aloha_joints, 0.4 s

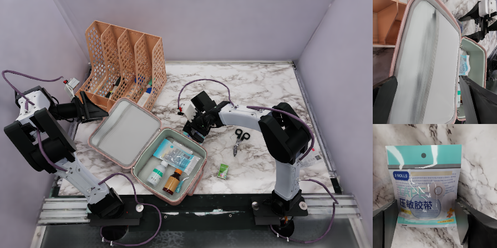R joints 40 115 73 -23 -11 -22, 313 -12 18, 19 42 -89, 90 -44 -2, 66. L joints 36 110 84 -74 66 43, 326 367 165, 46 -78 -42, -28 -58 77, 79. Camera -114 44 854, 49 -1 -87, -1 -100 0
[0.621, 1.913, 1.464, -1.288, 1.149, 0.758, 0.89, 0.701, 2.010, 1.279, -0.394, -0.197, -0.387, 0.75]

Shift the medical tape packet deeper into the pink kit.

[0.621, 1.913, 1.464, -1.288, 1.149, 0.758, 0.89, 0.695, 1.965, 1.344, -0.596, -0.201, -0.389, 0.28]
